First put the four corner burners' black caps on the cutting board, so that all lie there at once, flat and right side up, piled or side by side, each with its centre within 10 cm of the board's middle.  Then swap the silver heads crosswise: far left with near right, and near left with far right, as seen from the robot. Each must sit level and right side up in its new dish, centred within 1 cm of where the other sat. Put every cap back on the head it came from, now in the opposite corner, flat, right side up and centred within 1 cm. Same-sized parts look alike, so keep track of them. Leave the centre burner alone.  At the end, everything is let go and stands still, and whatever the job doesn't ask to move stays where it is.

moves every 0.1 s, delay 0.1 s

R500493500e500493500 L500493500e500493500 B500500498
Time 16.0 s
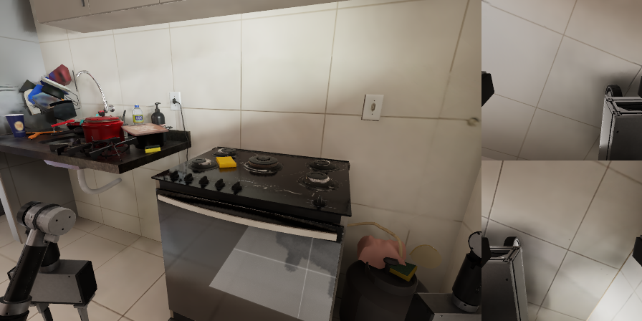C517 R603637336499600503600501500082e627637294 L396636358499600502600502495082e392634308 E500517

R501485501e500485501 L499486500e500486500
R501482502e499481498 L499483501e500482497
R501480501e499479497 L498481500e500480497
R501481502e499479495 L498483501e500480494
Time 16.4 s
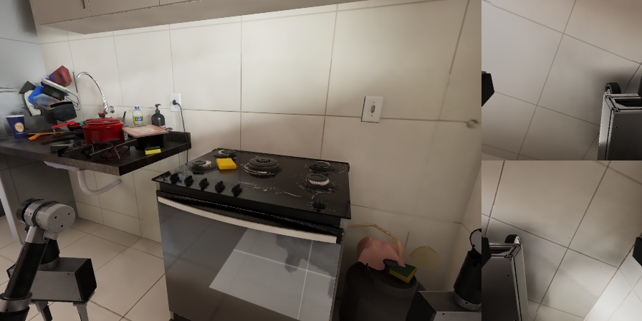C517 R605636335499600503600501501082e630637295 L398635355499600501600501496082e394634306 E500517

R501480501e499478494 L499481500e500478494
R501481501e499479496 L499482499e500479496
R501481501e499480498 L499482500e500481497
R501480501e500480500 L499482500e499481499
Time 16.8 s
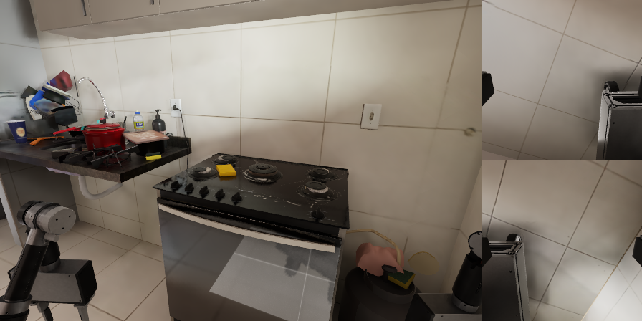C517 R604638337499600503600501501082e628638296 L396636357499600502600501496082e393635308 E500517

R501481502e500480498 L498482500e499481497
R501480501e499479497 L498481500e500479497
R501481500e499480499 L499481500e500481498
R501481502e499480497 L499482500e500481496
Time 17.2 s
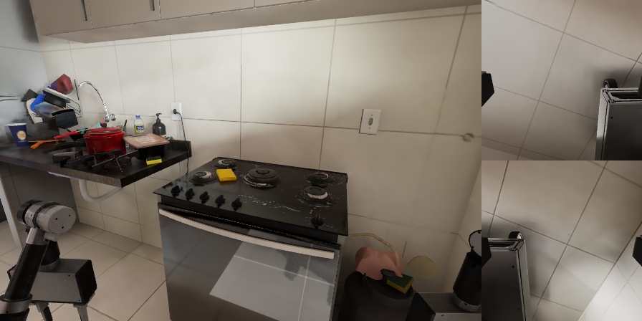C517 R604637334499600503600501502082e629638293 L397636353499600501600502496082e394635304 E500517

R501480501e499478497 L499481500e500479496
R501480501e500479498 L499482500e500481497
R501481502e499480496 L498483501e500481495
R501480501e499478495 L498481500e500479495
